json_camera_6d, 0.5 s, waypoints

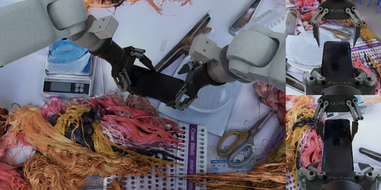R 79 -15 874, -44 21 87, 35 -85 38, 101. L 16 -32 890, 65 51 56, -35 86 -37, 82. Camera 942, 0 -40 -91
{"right": {"position": [0.079, -0.015, 0.874], "rotation": [-0.826, -0.476, -0.301, 0.353, -0.854, 0.383], "gripper": 0.101}, "left": {"position": [0.016, -0.032, 0.890], "rotation": [0.676, -0.043, -0.736, -0.352, 0.858, -0.373], "gripper": 0.082}}

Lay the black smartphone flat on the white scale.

{"right": {"position": [0.117, 0.000, 0.849], "rotation": [-0.717, -0.662, -0.217, 0.582, -0.740, 0.336], "gripper": 0.048}, "left": {"position": [-0.047, -0.062, 0.911], "rotation": [0.717, -0.099, -0.690, -0.252, 0.886, -0.389], "gripper": 0.042}}
